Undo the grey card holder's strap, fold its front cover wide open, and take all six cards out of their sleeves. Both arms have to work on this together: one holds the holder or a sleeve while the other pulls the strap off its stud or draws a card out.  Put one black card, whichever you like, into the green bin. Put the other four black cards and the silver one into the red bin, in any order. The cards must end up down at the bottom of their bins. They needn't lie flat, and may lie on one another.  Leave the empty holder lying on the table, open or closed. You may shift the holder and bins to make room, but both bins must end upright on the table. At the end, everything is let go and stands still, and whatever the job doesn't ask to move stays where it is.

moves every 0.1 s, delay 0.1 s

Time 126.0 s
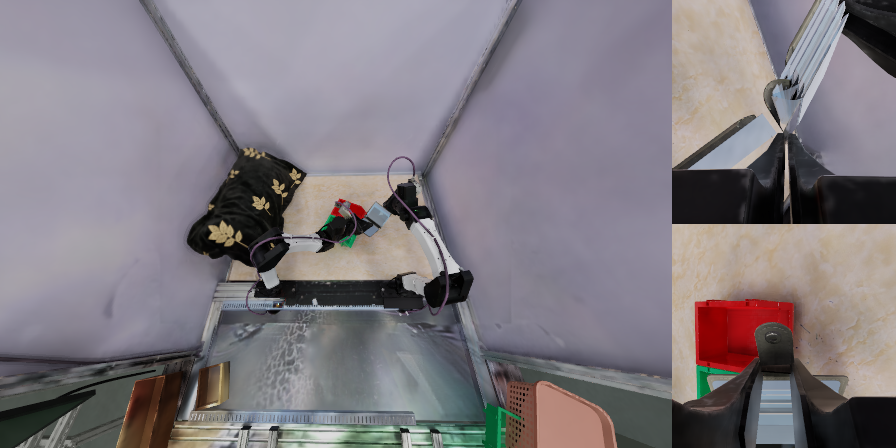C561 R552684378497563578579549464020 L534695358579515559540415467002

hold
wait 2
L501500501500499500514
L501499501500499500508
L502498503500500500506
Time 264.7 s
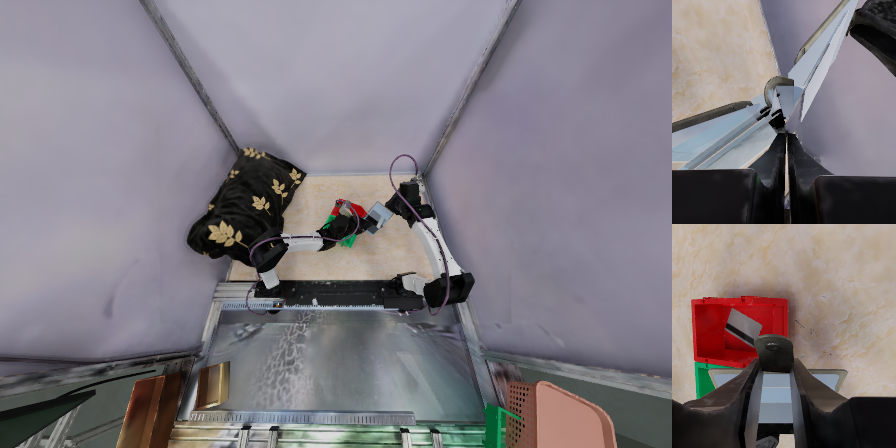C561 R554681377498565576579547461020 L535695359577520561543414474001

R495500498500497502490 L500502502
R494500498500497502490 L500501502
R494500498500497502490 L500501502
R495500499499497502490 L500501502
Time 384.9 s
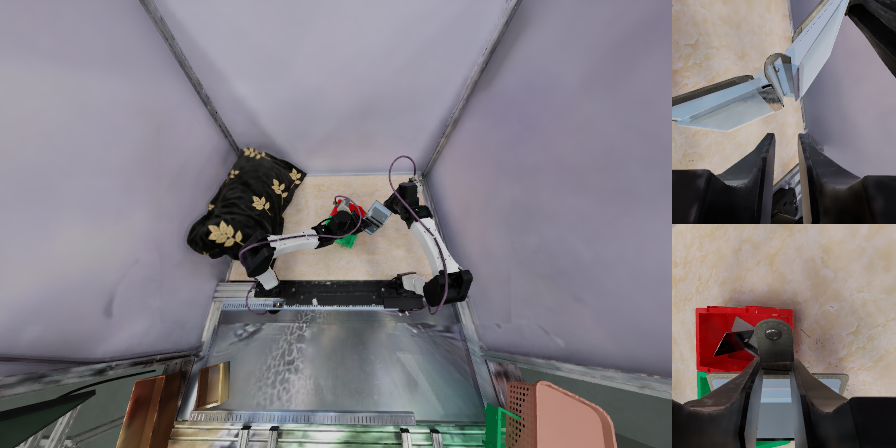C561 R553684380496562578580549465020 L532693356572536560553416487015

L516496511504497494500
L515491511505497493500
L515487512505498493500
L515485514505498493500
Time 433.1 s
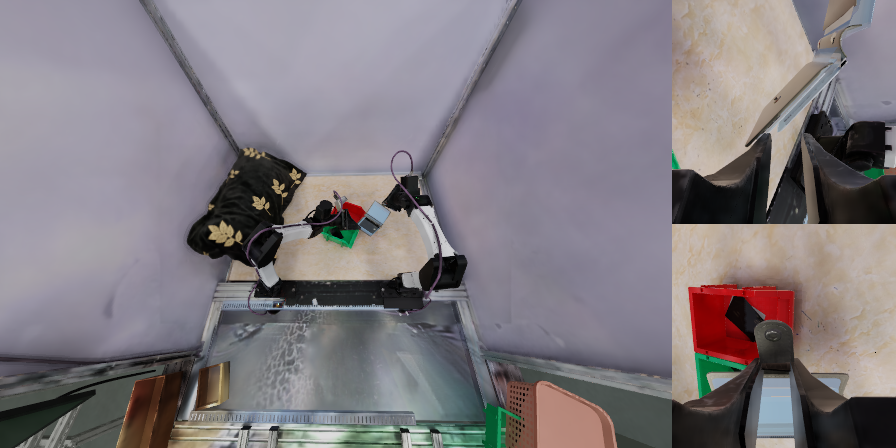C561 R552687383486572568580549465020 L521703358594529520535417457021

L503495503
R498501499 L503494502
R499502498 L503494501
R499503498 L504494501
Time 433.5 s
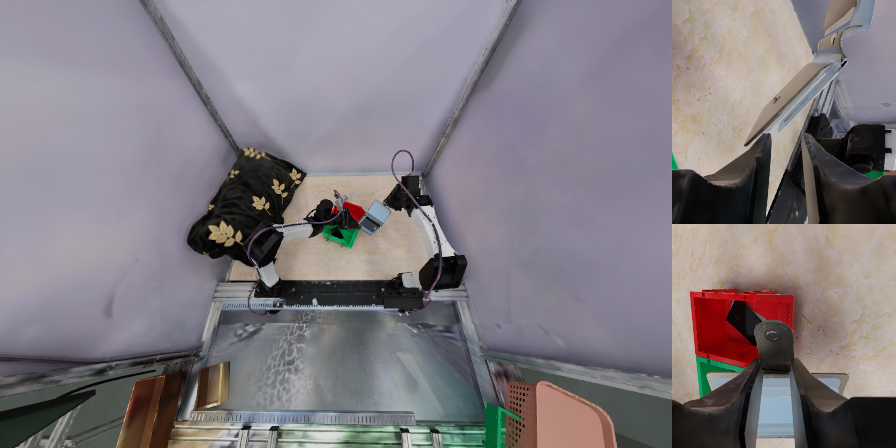C561 R553687383487571569580549465020 L521702359594529520535417457021

R499503497 L503494501
R499503497 L503494501
R499503498 L503494500
R499503498 L502495500
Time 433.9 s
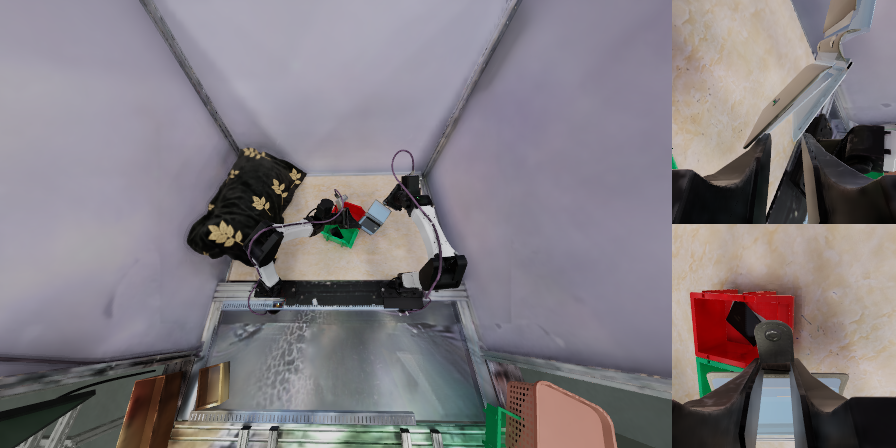C561 R553687383487571569580549464020 L522702360593529520535417457021

R499503498 L502496499
R499503498 L502496499
R499503498 L502496499
R499503498 L502496500
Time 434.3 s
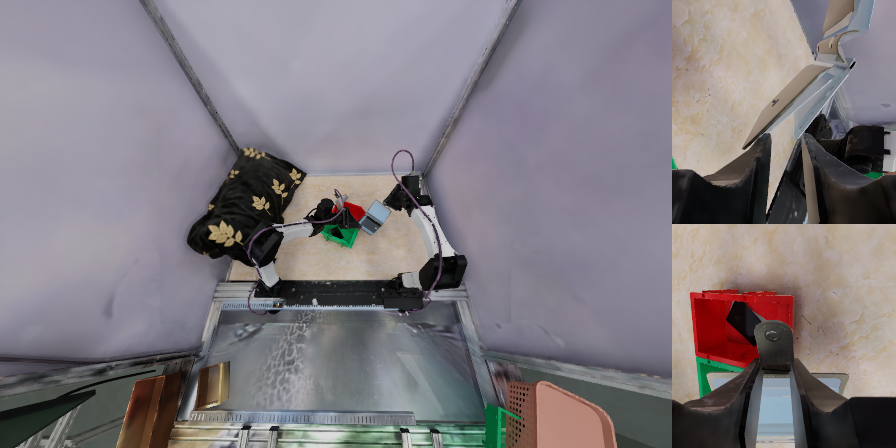C561 R553687383487571569580549464020 L522702360593530520535417458021

R499503498 L501496500
R499503498 L501496501
R499503498 L501496501
R499503498 L501496501
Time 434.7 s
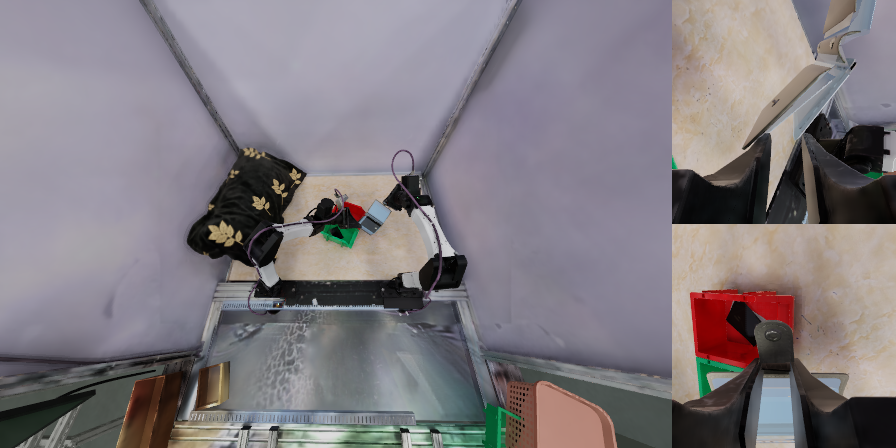C561 R553687383487571569580549464020 L522702360593530520536417458021

R499503498 L501496501
R499503498 L501496501
R499502498 L500496501
R499503498 L499498499
R499502498 L497499497
R499502498 L497499496
R499502498 L496499495
R499502498 L496497493
R499502498 L496496492
R499502499 L497496493
L497496493
L497496493
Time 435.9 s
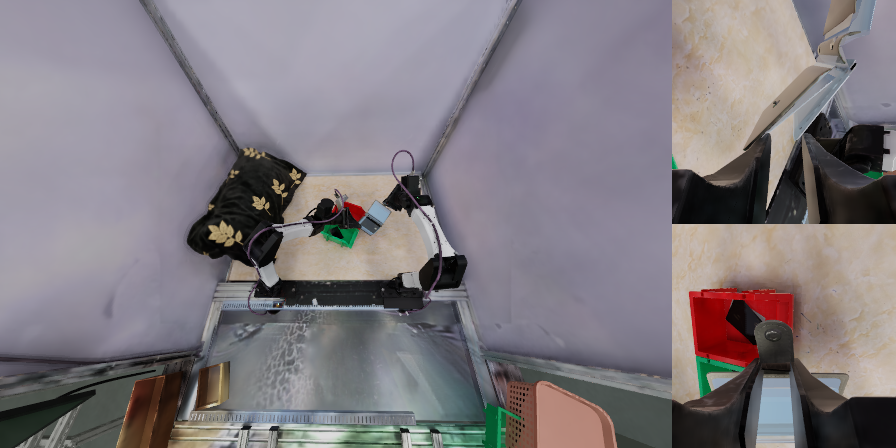C561 R553687383487572568579549464020 L521702359593530520536417458021

L497496493
L497496493
L498496494
L499498497
hold
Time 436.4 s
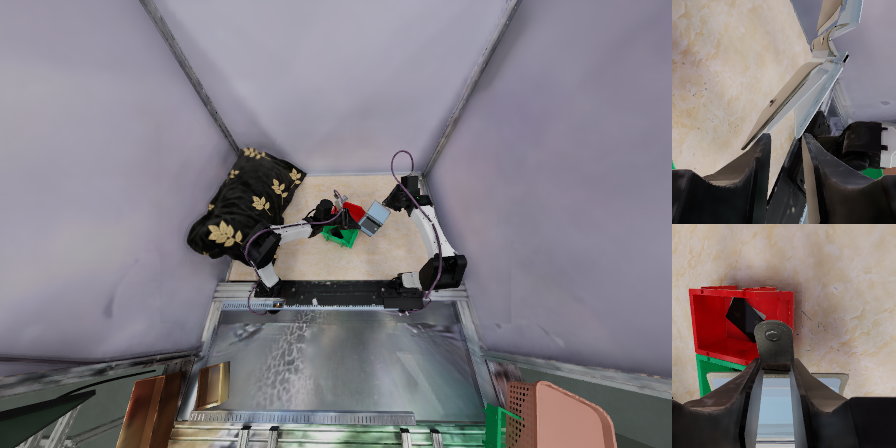C561 R552687383486572568579549464020 L521701357593530520535417457021

hold
R502499501
R502499501
R501499501
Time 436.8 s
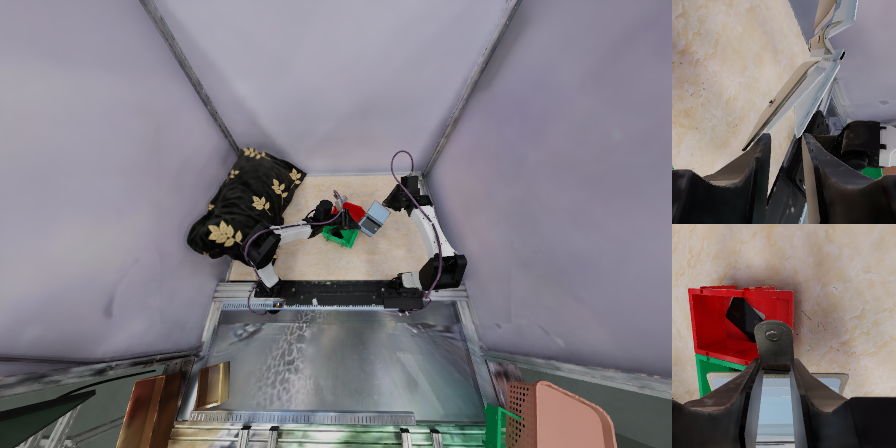C561 R552687383486572568579549464020 L521701357594529520535417457021

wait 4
L501500501496498501505
L502498501493496503505
L502498501490494505508
R501498501 L503497501487493506505
R501498501 L503496500486493507500
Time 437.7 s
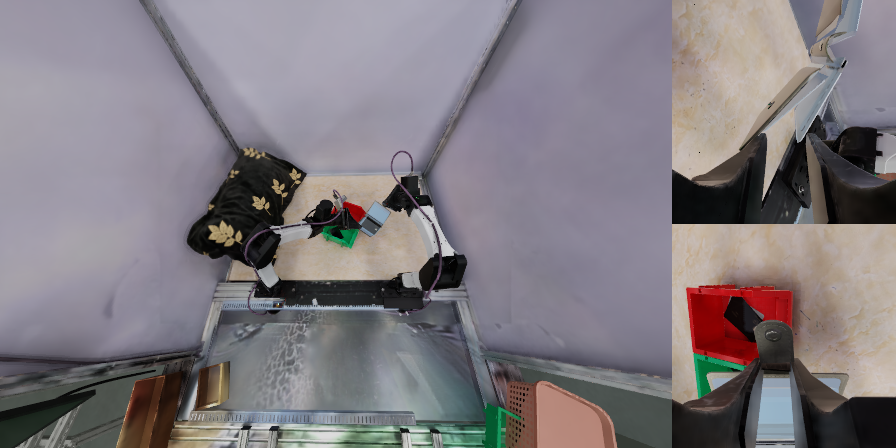C561 R552688383486573567580549464020 L521701358592531523538415463030

R501498501 L503496500486493507500
R500498501 L503496501487493507500
R500497501 L503495502488493506500
R499498500 L503495503488494506500
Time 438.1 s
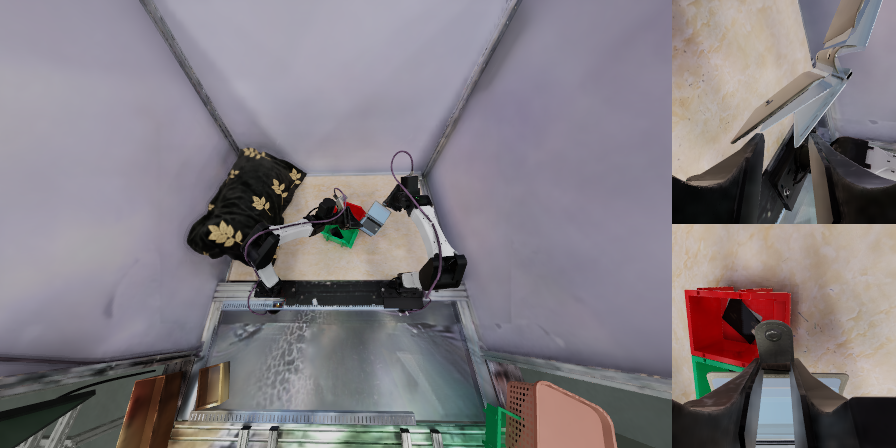C561 R553688383487572568580548464020 L522700359589539525544414476031

R499498500 L503495504489494506500
R499499499 L503495503492495504500
R499500498 L503496502494497503500
R498500497 L502498502496498502500
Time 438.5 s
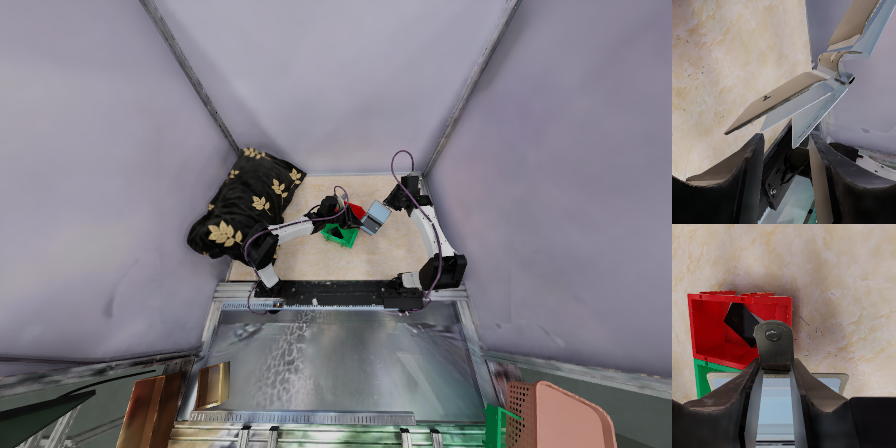C561 R553687384488571569580548464020 L522700359587543525548414484031

R498500497 L502497502497499502500
R498500497 L502498502
R498500498 L503497502
R498500498 L503498502
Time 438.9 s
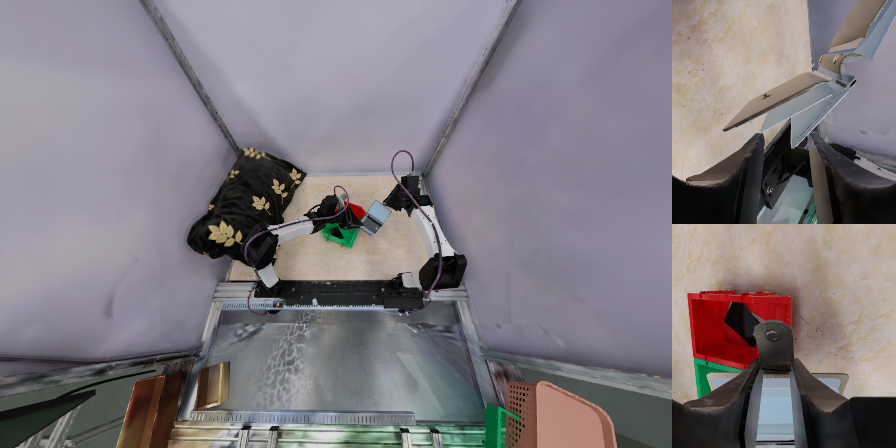C561 R553687383487572569580549464020 L522699359586545525549414487031

R498500498 L503499502
R498500498 L503499502
R498500498 L503499502
R498500498 L503499502
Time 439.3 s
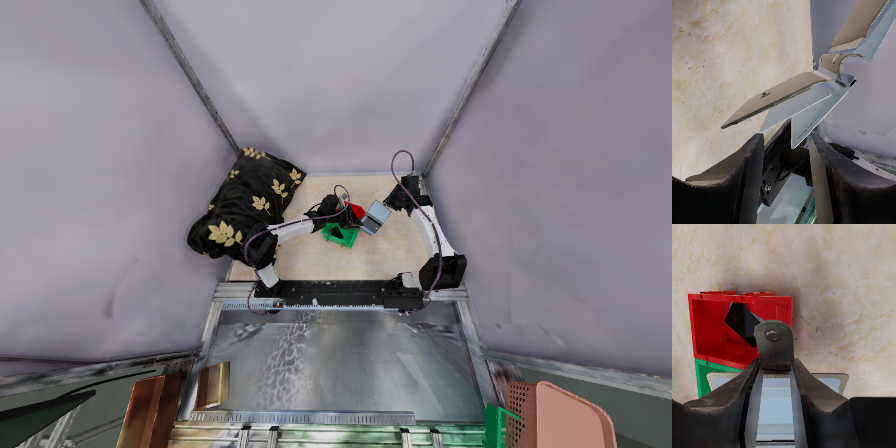C561 R553687383488572569579549464020 L522699359585546524550414488031

R498500498 L502499502
R498500498 L502499502
R497499498 L502498502
R497499499 L501497501
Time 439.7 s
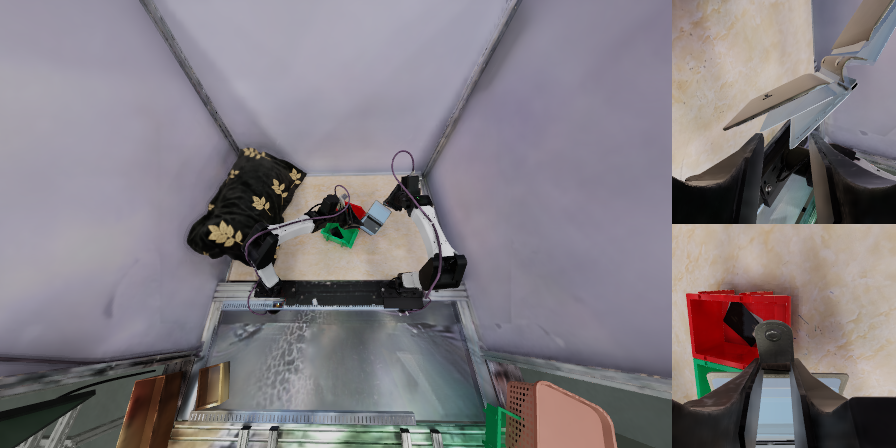C561 R553688383488572568579548463020 L522700359585547524550414488031

R498499499 L501497501
R498499500 L501496501
R498499500 L501496501
R498499500 L501496501
R498499500 L500497499504501497500
R498499500 L498499497506503497500
R498500500 L496500495509504496500
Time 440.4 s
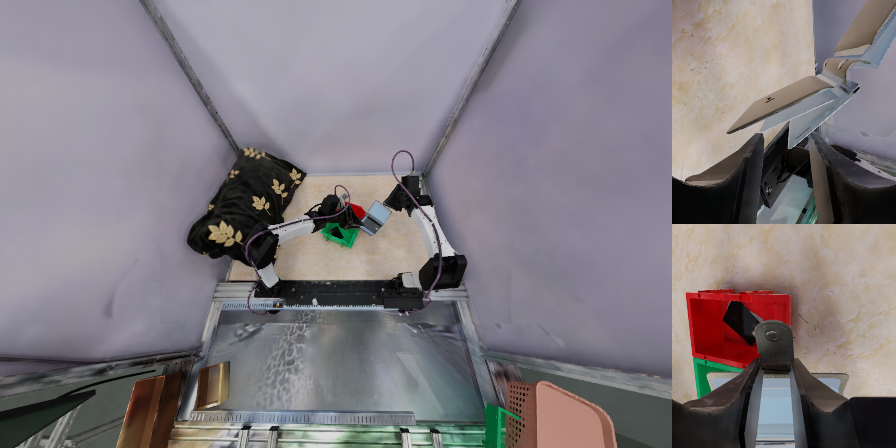C561 R553687383488572568580548464020 L523700360585546525550414487031

R498501499 L495502493510506495500
R498501499 L493503491511507495500
R498500500 L492501490511508495500
R498500501 L491500488511509495500
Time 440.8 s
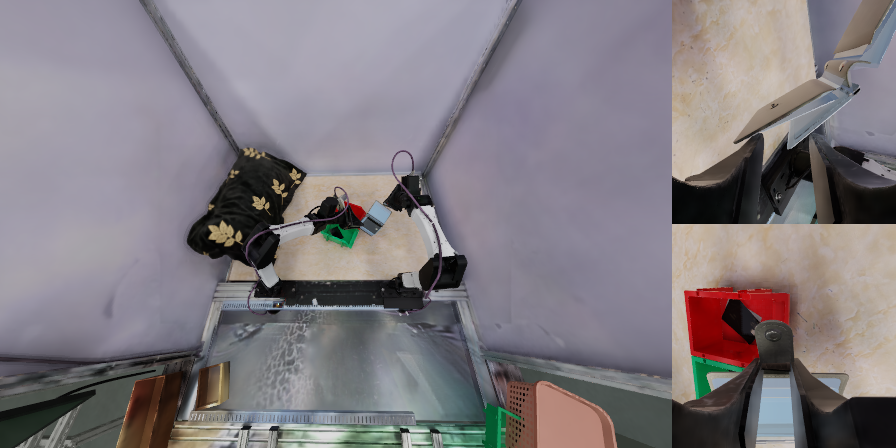C561 R553687383488573568580548464020 L523701360588540527546414478031

R498499502 L490500486511510495500
R498499502 L490500486510509496500
R499499502 L491500486509509497500
R500499502 L492500488506507498500
